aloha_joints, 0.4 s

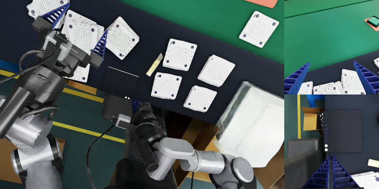R joints -34 -16 71 -115 -27 81 -91, 144 105 50, 1 43 -90, 100 -1 0, 10. L joints -2 29 22 -126 48 74 103, 432 313 229, 76 -24 -60, -29 -96 0, 103. Camera 543 210 751, -45 -16 -88, 33 -95 1
[-0.035, 0.506, 0.390, -2.196, 0.838, 1.289, 1.793, 1.00, -0.598, -0.285, 1.248, -2.004, -0.470, 1.422, -1.585, 0.09]

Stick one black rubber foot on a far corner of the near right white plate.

[-0.035, 0.506, 0.390, -2.196, 0.838, 1.289, 1.793, 1.00, -0.565, -0.651, 1.103, -2.184, -0.661, 1.306, -1.734, 0.00]
